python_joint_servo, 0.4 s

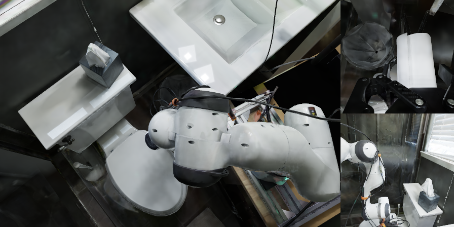R joints -26 54 -20 -130 -40 160 -17, 164 -332 -168, -55 -18 -82, -30 95 0, 89. Camera 374 -91 1040, -13 -25 -96, -88 48 0
arm.servo_j([-0.448, 0.944, -0.355, -2.276, -0.690, 2.790, -0.298])
arm.gripper.move(0.089)

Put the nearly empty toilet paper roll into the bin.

arm.servo_j([-0.452, 0.943, -0.347, -2.271, -0.685, 2.776, -0.305])
arm.gripper.move(0.049)
